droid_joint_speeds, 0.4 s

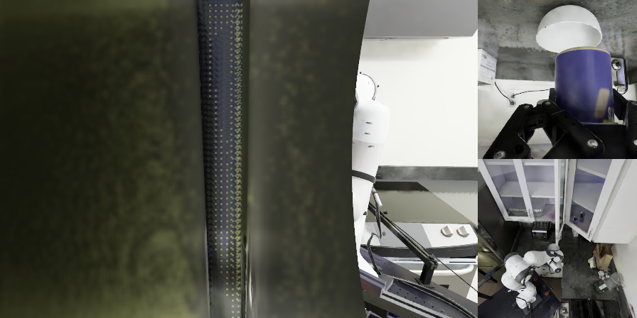R joints 18 -5 -19 -153 103 134 -147, 487 126 220, 51 70 -50, -81 58 -1, 68. Camera -346 808 785, 69 -64 -34, -68 -74 0

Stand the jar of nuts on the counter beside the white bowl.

[-0.12, 0.42, -0.08, 0.32, -0.14, -0.28, -0.05, 0.67]
